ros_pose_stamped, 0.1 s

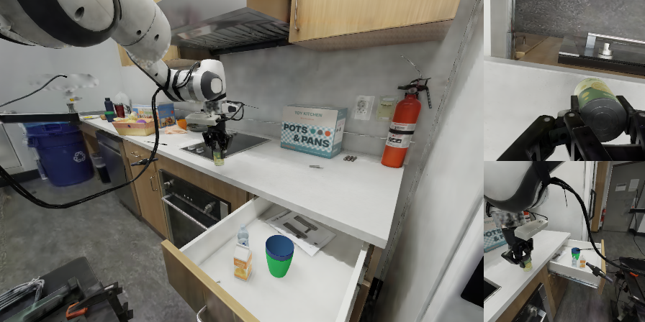R 684 190 78, 1 -1 -100, -13 99 -1, 41. Camera 164 -373 355, 71 60 -37, 64 -77 -1
pose: {position: {x: 0.6841, y: 0.1896, z: 0.0777}, orientation: {x: -0.067, y: 0.998, z: -0.006, w: 0.005}}
gripper: {position: 0.0411}

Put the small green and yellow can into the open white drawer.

pose: {position: {x: 0.6862, y: 0.1925, z: 0.0890}, orientation: {x: -0.067, y: 0.998, z: -0.001, w: -0.002}}
gripper: {position: 0.0007}
